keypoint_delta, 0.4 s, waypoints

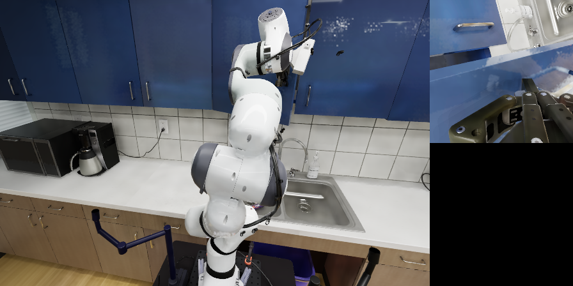R 302 124 921, 41 66 63, -36 75 -55, 0. Camera 1069, 0 40 92, 100 0 0

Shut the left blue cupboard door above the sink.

R536495555501496502502497503
